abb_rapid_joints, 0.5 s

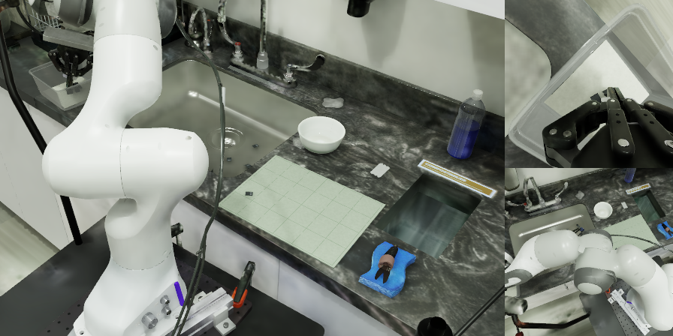R joints 38 51 25 -74 -2 120 19, 369 643 46, -26 14 -96, -56 79 26, 5. Camera -439 -544 830, 64 44 -63, 57 -82 1
MoveAbsJ [38.0,50.5,24.8,-74.1,-2.4,120.1,19.1], vmax, fine, tool0;
g_MoveTo 4.5;

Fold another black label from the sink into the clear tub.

MoveAbsJ [38.3,51.4,24.5,-72.7,-2.3,120.5,18.8], vmax, fine, tool0;
g_MoveTo 0.0;
